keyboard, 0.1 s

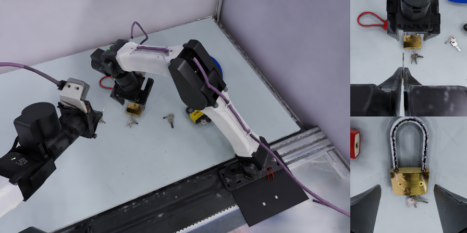R -162 664 455, 8 97 25, 95 0 -31, 76. L -225 523 326, 28 36 89, 95 0 -30, 1. Camera 700, -1 86 51, 100 1 0

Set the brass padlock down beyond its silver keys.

R> f3 x1 L> x1
